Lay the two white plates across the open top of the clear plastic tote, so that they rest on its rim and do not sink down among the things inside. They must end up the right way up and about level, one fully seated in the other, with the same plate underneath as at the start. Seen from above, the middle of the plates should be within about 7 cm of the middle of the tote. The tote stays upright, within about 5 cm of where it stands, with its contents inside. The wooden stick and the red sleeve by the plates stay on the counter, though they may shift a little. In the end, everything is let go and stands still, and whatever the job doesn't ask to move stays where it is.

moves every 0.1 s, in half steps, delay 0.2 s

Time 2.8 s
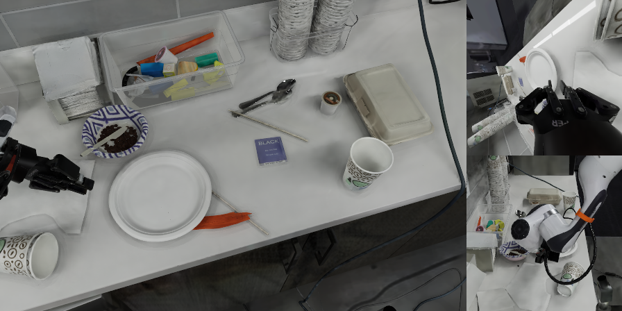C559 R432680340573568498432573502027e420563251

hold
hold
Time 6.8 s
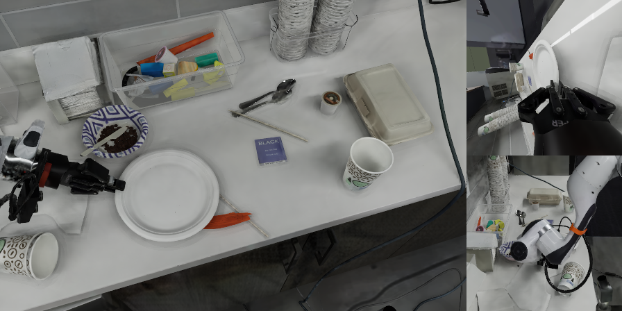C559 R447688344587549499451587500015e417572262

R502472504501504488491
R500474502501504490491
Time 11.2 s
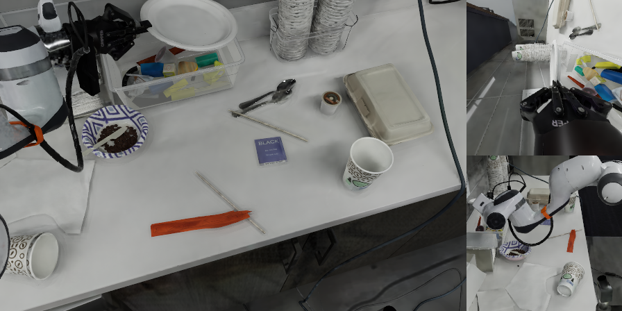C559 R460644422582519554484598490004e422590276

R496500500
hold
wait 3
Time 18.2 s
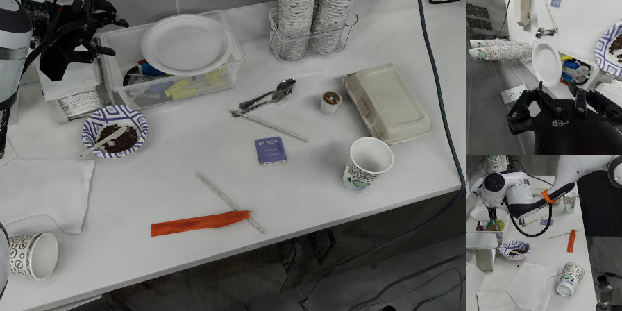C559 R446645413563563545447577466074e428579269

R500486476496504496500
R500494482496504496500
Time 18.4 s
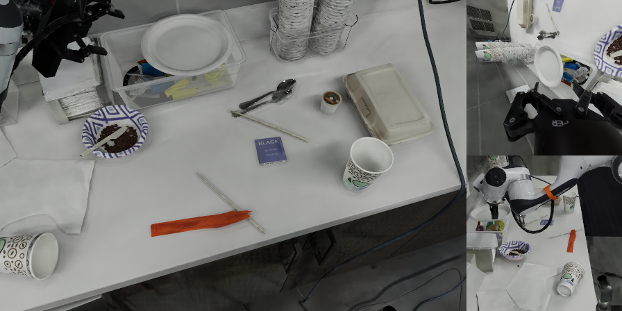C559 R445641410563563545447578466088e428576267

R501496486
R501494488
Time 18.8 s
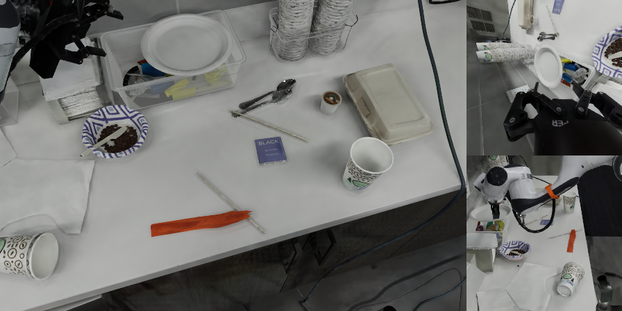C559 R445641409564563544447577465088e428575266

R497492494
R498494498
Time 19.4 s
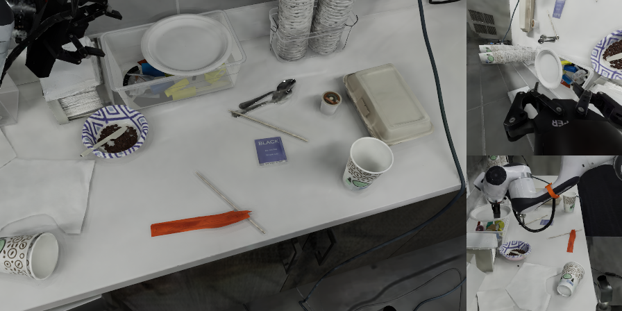C559 R445640408565563542447578465088e428574265

hold
hold
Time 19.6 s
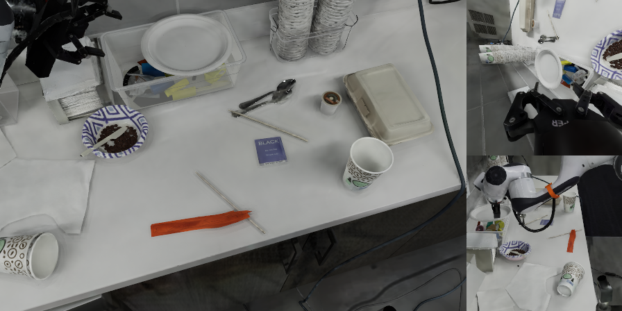C559 R445640408565563542447578465088e428574265

hold
hold
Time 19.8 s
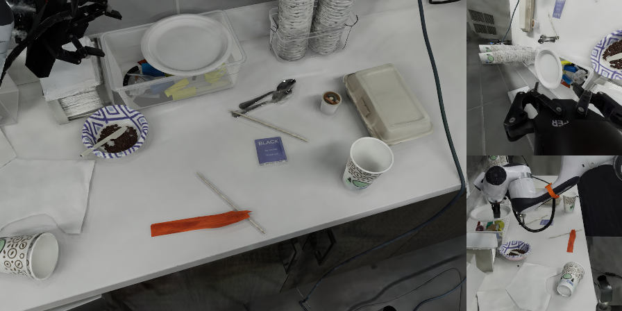C559 R445640408565563542448578465088e428574265

hold
hold
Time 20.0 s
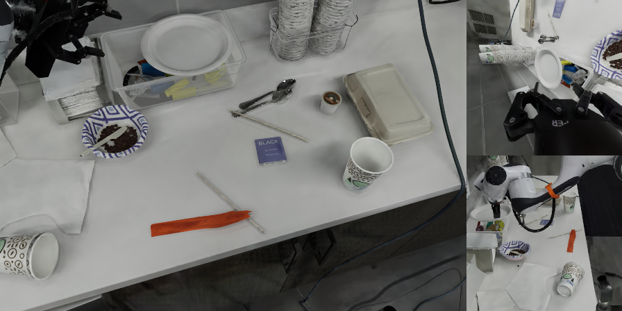C559 R445640408565563542448578465088e428574265

hold
hold
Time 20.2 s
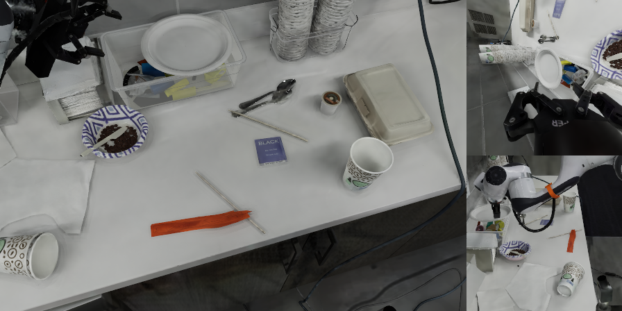C559 R445640408565563542448578465088e428574265

hold
hold
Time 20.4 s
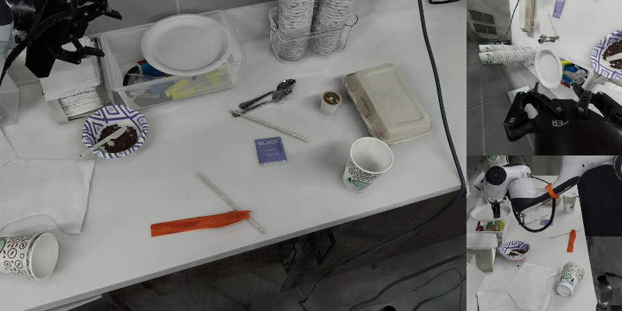C559 R445640408565563542448578465088e428574265

done
